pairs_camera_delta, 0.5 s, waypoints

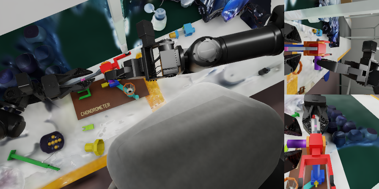R -115 -61 675, -73 13 67, 66 -10 74, 30. L -191 -68 698, 91 -32 25, 37 91 -18, 22. Camera 873, 0 -20 -98

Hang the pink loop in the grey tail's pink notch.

R: position x=+0 y=+0 z=+0 grip=+1 | L: position x=-97 y=+57 z=-40 rotation rx=-0.6 ry=-2.9 rz=-8.6 grip=+2
